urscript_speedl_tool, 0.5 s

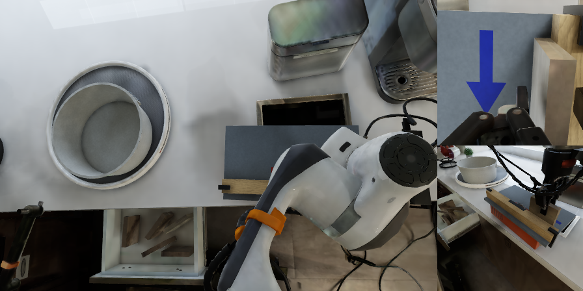R 195 711 47, 5 100 0, -3 1 -100, 40. Camera 881, -16 97 18, 99 16 0

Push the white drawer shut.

speedl(in_tool([0.002, 0.001, 0.002, -0.02, -0.01, 0.00]), a=5)
rq_move(140)
